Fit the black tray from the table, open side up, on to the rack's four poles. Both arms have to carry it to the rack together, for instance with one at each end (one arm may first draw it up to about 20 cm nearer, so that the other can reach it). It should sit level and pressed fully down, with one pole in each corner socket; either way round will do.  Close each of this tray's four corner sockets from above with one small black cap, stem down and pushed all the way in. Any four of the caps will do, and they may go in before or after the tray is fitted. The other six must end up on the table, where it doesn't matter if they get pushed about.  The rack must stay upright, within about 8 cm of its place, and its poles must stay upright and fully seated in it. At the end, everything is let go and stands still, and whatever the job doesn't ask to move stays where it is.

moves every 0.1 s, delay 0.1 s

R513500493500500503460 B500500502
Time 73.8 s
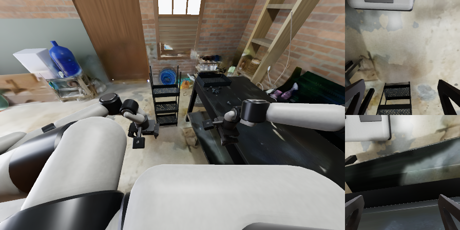C546 R566618317502600499503501600089e618528262 L472619316502600496400502497089e412560258

R528500488500500505460
R529500491500502502465 L500498501
R529499491500501502486
R528499488501499505500e497473470
R541500484501502505500e495470465
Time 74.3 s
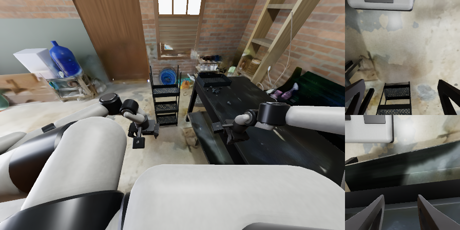C546 R575618310492600498498502600039e620521251 L472619316502600496400502497089e412560258

R533497494501502502500
R531494497502501502500
R530496488501500505500
R542496485501502505500
R533498490500502502500
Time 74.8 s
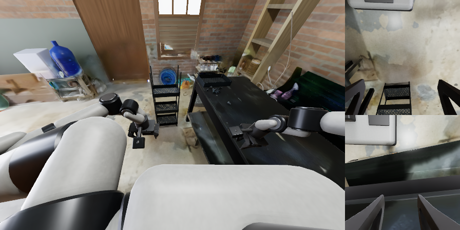C546 R587617306484599499497500600039e618512240 L472619316502600496400502497089e412560258

R528494488499502503500
R528489486500500505500
R539486484500501504500
R530490488
R530481487499501504500
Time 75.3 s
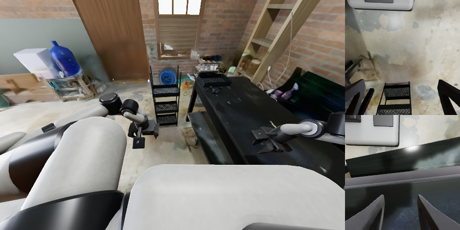C546 R603613299477597499498501600039e614506231 L472619317502600496400502497089e412560258

R536469484500499507500
R553461481501502505500
R551460480501502505500
R530476488500501503500
R513491497
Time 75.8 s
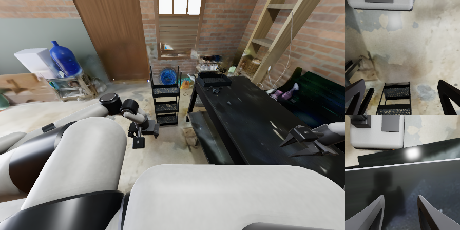C546 R618599291465594498496500600039e611501225 L472619317502600496400502497089e413560258

hold
hold
L502499501e500500501
L507495504500499498500e501499503
L514488509501498495500e502498507
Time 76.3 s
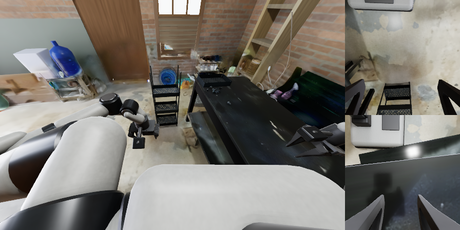C546 R620598290465594498496500600039e611501224 L473618316503600496400503498089e413559259

L520481515501497493500e503497511
L528475517501497491500e505495515
L534470519502497490500e507493519
L540464519502497489500e508490522
L545460517501498489500e511487526
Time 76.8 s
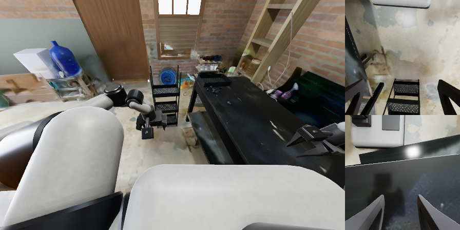C546 R620598290465594498496500600039e611501224 L487607323517598497402517493089e416556266

L549456515501500489500e513483529
L552454511500501490500e515478530
L553454506500502492500e518473531
L553456500500503495500e520469530
L552461494500503498500e523465528
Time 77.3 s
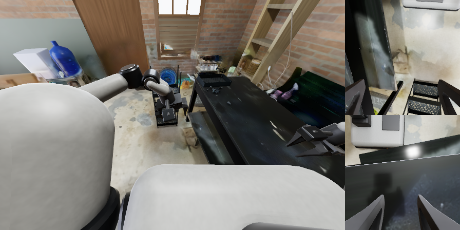C546 R620598290465594498496500600039e611501224 L510589326531595495405530493089e422547279

L549467489500503500500e525461525
L544474485500504503500e527458521
L538480484500503506500e529456517
L531487484501502508500e529456512
L525494485502501509500e529457507
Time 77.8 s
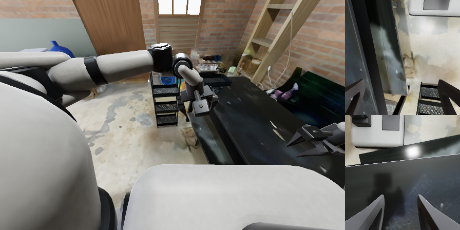C546 R620598290465594498496500600039e611501224 L531577319525596491403525497089e435528289

L518499487503499510500e528459502
L511502490504498511500e527463499
L506504494505498510500e525467497
L502505497504498509500e522472495
L500504499504498508500e518478495
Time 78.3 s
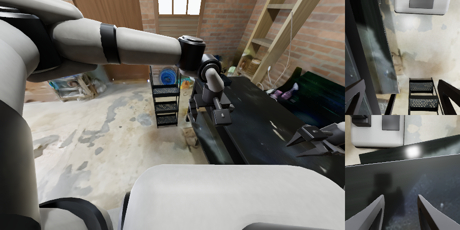C546 R620598290465594498496500600039e611501224 L537579313507600496400507496089e448510290

L499503501503498506500e514484496
L500502500502498503500e509490497
Le504496499
hold
hold
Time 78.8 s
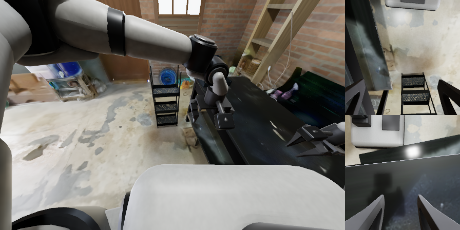C546 R620598290465594498496500600039e611501225 L536580313500600500400500494089e453504289

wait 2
B505500500
B510500501
B515500501
B518500501
B519500501
B520500500
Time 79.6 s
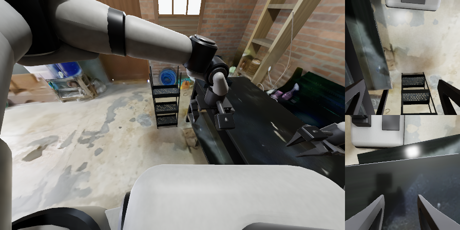C547 R619599297465594498495500600039e611502231 L536581319500600500400500492089e452505294

B520500500
B520500501
B519499501
B519499501
B519499501
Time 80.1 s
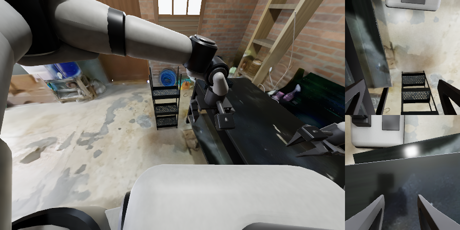C546 R616595297465594498495500600039e608498231 L533577319500600500400500492089e449501293

B519499501
B519499501
B519499501
B519499501
B520499501
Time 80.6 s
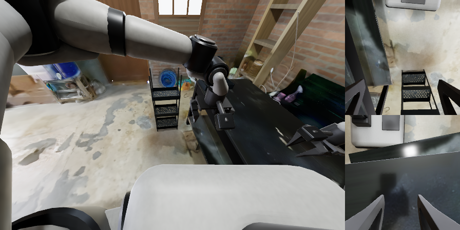C546 R615597294465594498497500600039e606500228 L532579317500600500400500494089e448502293

B520499501
B520500501
B519500501
B519499501
B519499501
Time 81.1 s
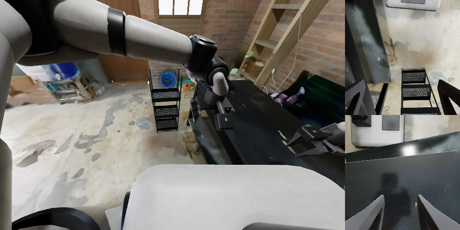C547 R615601293465594498496500600039e606504227 L532583315500600500400500493089e448507291

B519499501
B520499501
B519499501
B519499501
B519499501
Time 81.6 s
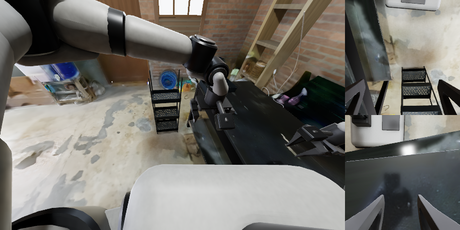C547 R615597292465594498496500600039e606500226 L532579315500600500400500494089e448503291

B519499501
B520499500
B520499501
B520499501
B519499501
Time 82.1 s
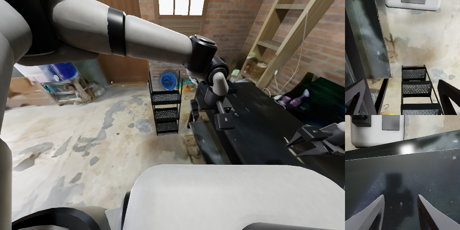C546 R616596294465594499498500600039e607499228 L534578318500600500400500495089e449501295

B519499501
B519499501
B519499501
B519499501
B519499501
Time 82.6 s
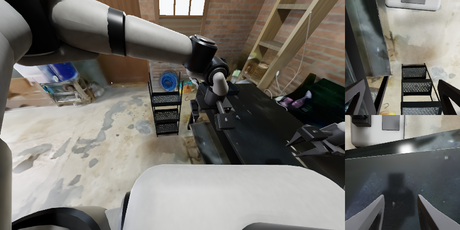C546 R617596297465594498495500600039e609499231 L534578319500600500400500492089e450502293

B519500501
B520499501
B520499501
B520499501
B520499500
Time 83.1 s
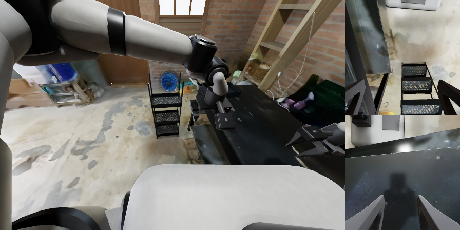C548 R616599293465594498495500600039e608502227 L533581315500600500400500492089e449505289

B519500500
B519500501
B519500501
B519499501
B519499501
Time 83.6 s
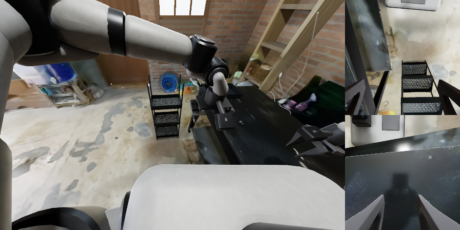C547 R616596295465594498496500600039e607499229 L532578317500600500400500493089e449501292

B519500501
B519500501
B519500501
B520500501
B520500501
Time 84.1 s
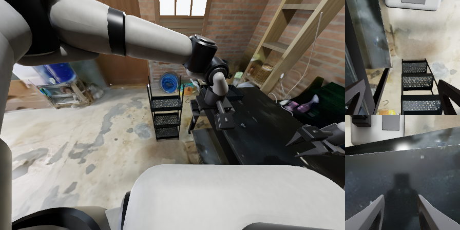C546 R618591294465594498496500600039e609494228 L535573317500600500400500494089e451497293

B520500501
B519500501
B519500501
B519500501
B519500501
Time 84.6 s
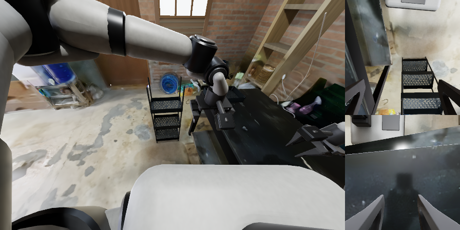C546 R615598299465594498496500600039e606501233 L532580321500600500400500493089e448503297

B519500501
B519500501
B520500501
B520500501
B520500501
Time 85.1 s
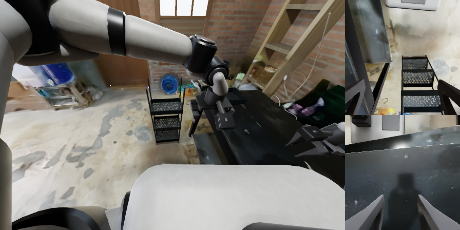C546 R616595296465594498496500600039e608498230 L533577318500600500400500493089e449501293

B519500501
B519500501
B519500501
B519500501
B519500501
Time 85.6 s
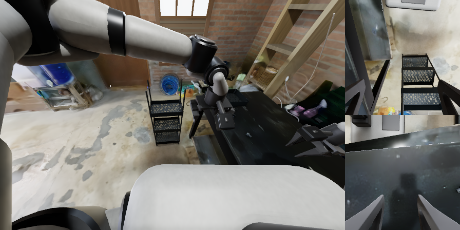C547 R617596294465594498496500600039e609499228 L534578317500600500400500493089e450502292

B519500501
B520500501
B520500501
B520500501
B520500501
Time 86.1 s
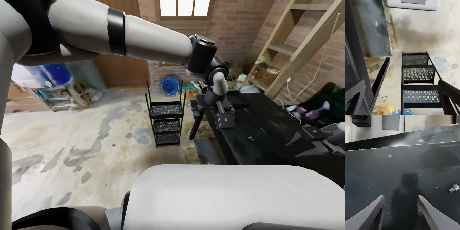C546 R617595294465594498496500600039e609498228 L534577317500600500400500493089e450500292

B519501501
B519501501
B519501501
B519500501
B519500501
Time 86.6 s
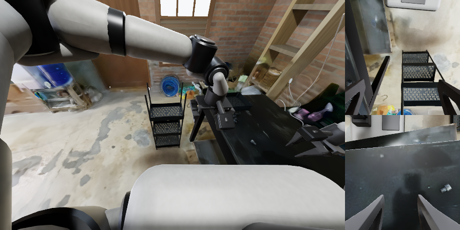C547 R617597295465594498495500600039e609500229 L533579317500600500400500492089e450503291

B519500501
B519500501
B519500501
B520500501
B520500501
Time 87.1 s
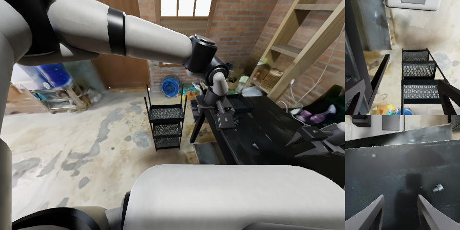C547 R617594294465594498494500600039e610497228 L534576316500600500400500492089e450500290

B520500501
B519501501
B519501501
B519501501
B519500501
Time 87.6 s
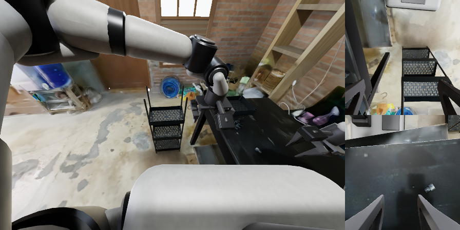C547 R615594291465594498496500600039e606496225 L532576313500600500400500493089e448499288

B519500501
B519500501
B520500501
B520500501
B520500501
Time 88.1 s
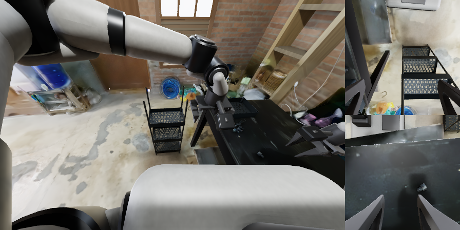C547 R621600296465594498496500600039e613503230 L538582319500600500400500493089e454505294

B520500501
B519501501
B519501501
B519501501
B519500501
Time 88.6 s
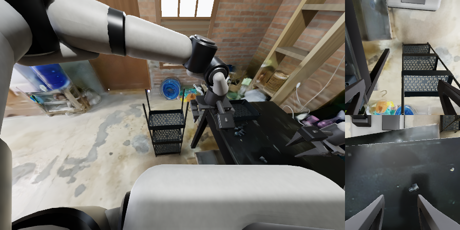C546 R613599298465594498496500600039e605502232 L530581321500600500400500493089e446505296

B519500500
B519500501
B519500501
B520500501
B520500501
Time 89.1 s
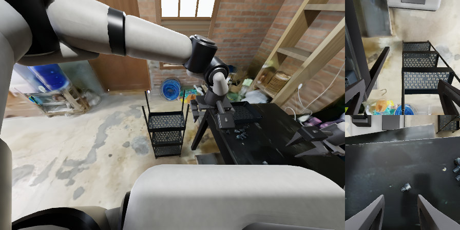C546 R615594296465594498496500600039e607497230 L532576318500600500400500493089e448500293

B520500501
B520501501
B519501501
B519501501
B519500501
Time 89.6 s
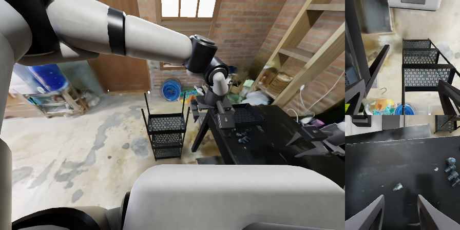C547 R617592294465594498495500600039e609495228 L534574316500600500400500492089e450498291

B519500501
B519500501
B519500501
B519500501
B520500501
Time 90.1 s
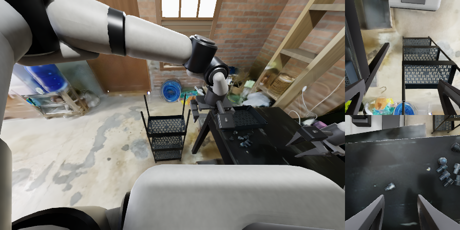C547 R614599296465594498496500600039e605502230 L531581318500600500400500493089e447504294

B520501501
B520501501
B520501501
B519500501
B519500501
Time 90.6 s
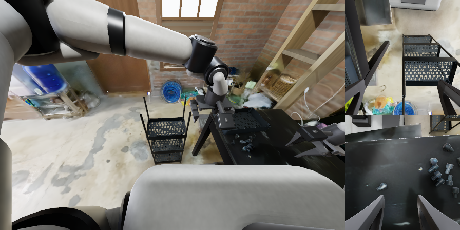C546 R615596293465594498497500600039e606499227 L532578316500600500400500494089e448502292

B519500501
B519500500
B519500500
B520500501
B520500501
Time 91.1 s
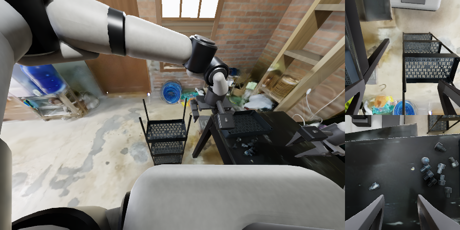C546 R617596297465594498494500600039e609499231 L534578318500600500400500492089e450502292

B520501501
B519501501
B519501501
B519500501
B519500501
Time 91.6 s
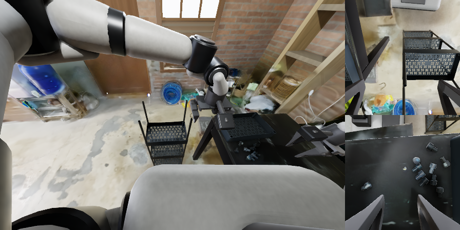C547 R618598294465594498496500600039e609501229 L535580317500600500400500494089e451503293

B520500501
B520500501
B520500501
B519500501
B519501501
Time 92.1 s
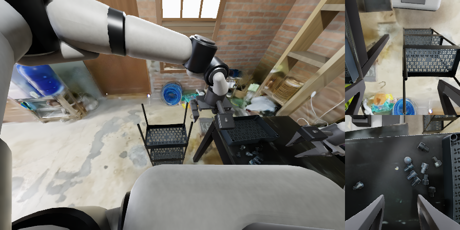C547 R618596295465594498495500600039e610499229 L535579317500600500400500492089e451502292

B519501501
B519501501
B519500501
B519500501
B519500501
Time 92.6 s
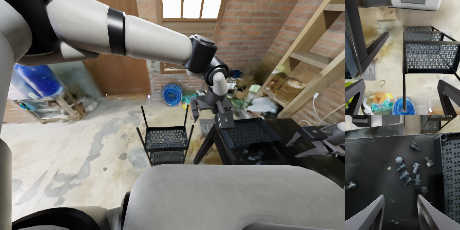C547 R616597292465594498496500600039e607500226 L533579315500600500400500494089e449502291

B520500501
B520500501
B520500501
B520501501
B519501501
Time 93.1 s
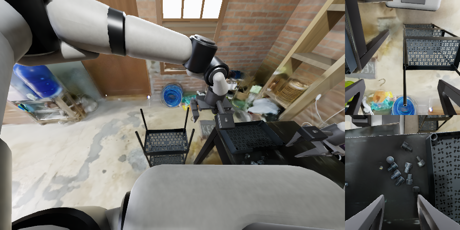C547 R616594296465594498495500600039e607497230 L533576318500600500400500493089e449500293

B519501501
B519500501
B519500501
B519500501
B520500501
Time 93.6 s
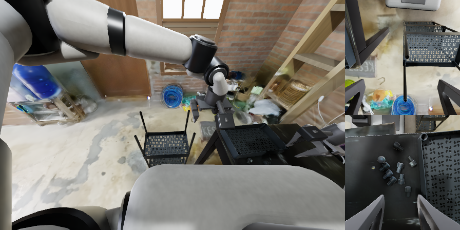C547 R617597295465594498496500600039e608500229 L534579318500600500400500494089e450503294

B520500501
B520500501
B520500501
B514501501
B509501500
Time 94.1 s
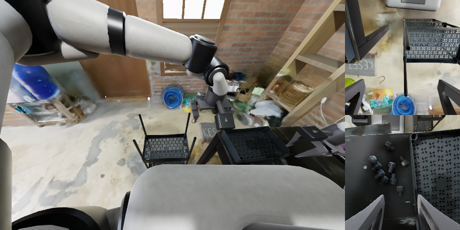C546 R615596297465594498495500600039e607499230 L532578319500600500400500493089e448501293

hold
hold
hold
hold
R503503501500500499500 L504504500500500500460
R506506502500499498500 L508508499500500501460
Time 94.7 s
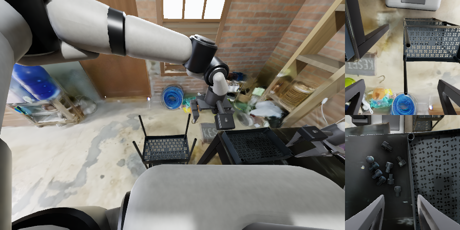C546 R615596296465594498495500600039e607499230 L532578318500600500400500493075e449502293

R508508502500499497500 L511511499501500501466
R510508503501500497500 L512511500502500500487
R508507503501500497500 L510509501
R508507503 L510509501
R509508504501500497500 L510510501
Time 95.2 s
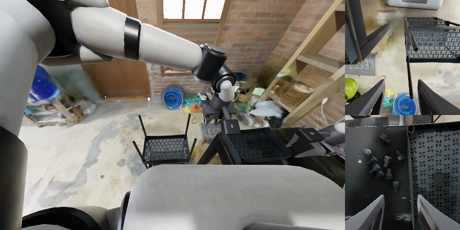C546 R618599297469595498494500600039e608500232 L537582317499600501400499493040e453503296

R510508504501500497500 L511511500501499500500
R509508504500500497500 L511511500
R510508503500500497500 L512511500
R509508503501500497500 L511511500502500500500
R510508503501500497500 L511511500
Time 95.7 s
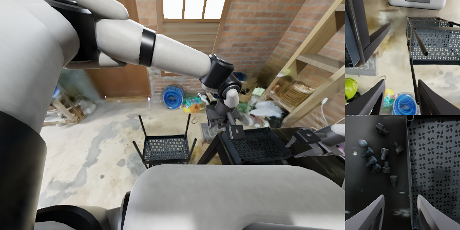C546 R622602298473596499493499600039e609501234 L542587316499600503400499492040e458505299

R508506503 L508507501
R507506503500500497500 L508507501
R508507504500500497500 L509509501501499500500
R509508504500500497500 L511511500
R510508504501500497500 L512511500501499500500
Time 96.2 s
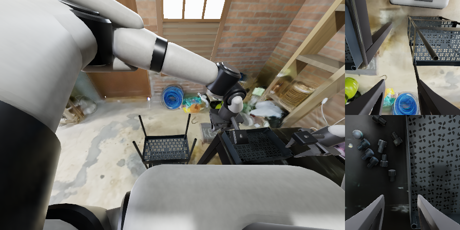C546 R625605299477597498492500600039e610502236 L547591316498600504400499492040e463508301

R510508503501500497500 L512511501502499500500
R510508503501500497500 L512511500
R510508504500500496500 L512510499
R507506503 L508508500
R507506503501500498500 L508508500501500500500
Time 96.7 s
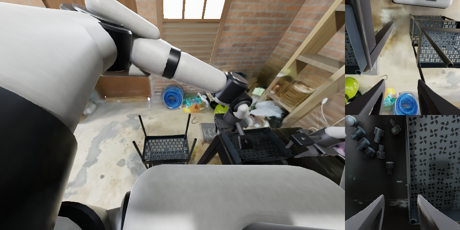C546 R629609301482598499491500600039e611504239 L553597315498600505400498491040e470511304

R509507503501500497500 L509509501
R510508503500500497500 L512511501502499500500
R509508504501500497500 L512511500
R510508504501500497500 L512510499
R509508503500500497500 L512510500501500500500
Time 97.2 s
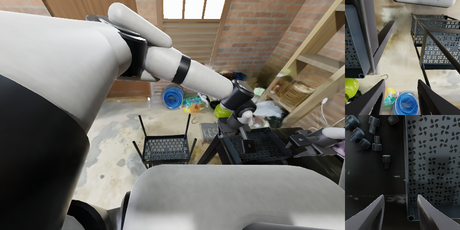C546 R632611302485599500490499600039e612506241 L557601314497600507401498490040e475514305

R509508503500500497500 L511511500
R507506503 L508508500
R508506502501500497500 L509508500501500500500
R509507503501500497500 L510509502
R509508504501500497500 L512510499501500500500
